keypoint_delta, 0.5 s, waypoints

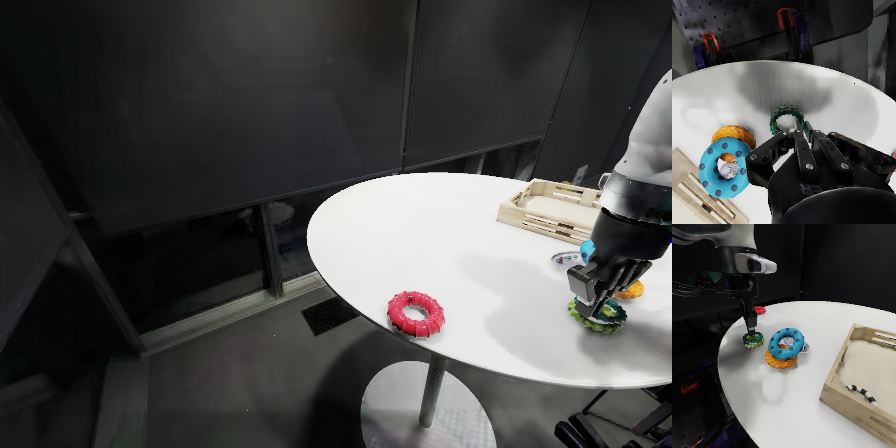R 391 339 315, -1 100 -1, -97 -1 -26, 12. Camera 372, -2 47 88, 100 4 0

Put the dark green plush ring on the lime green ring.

R499503500489501499513501506
